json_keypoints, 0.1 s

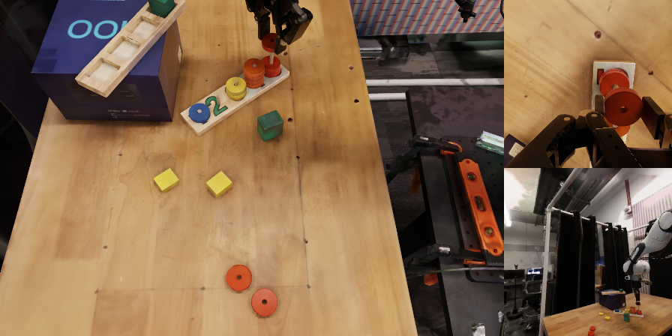R 538 -153 88, -1 0 -100, -71 71 1, 36. Camera 530 328 552, 4 -45 -89, -100 -9 0
{"arm": {"points": [539.2, -153.3, 208.3, 558.2, -173.1, 88.1, 518.4, -133.3, 88.5]}}

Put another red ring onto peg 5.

{"arm": {"points": [538.0, -154.1, 207.7, 544.4, -161.2, 87.7, 529.9, -146.6, 87.8]}}
